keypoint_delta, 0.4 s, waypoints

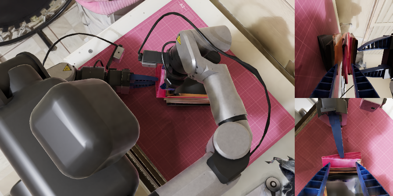R 53 1139 406, -31 95 3, 11 0 99, 56. L 19 1180 403, 100 8 1, 8 -100 0, 31. Camera 1248, 0 96 28, 100 0 0

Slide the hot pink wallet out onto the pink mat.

R500512500501500503499500494 L518499499499506499500495499
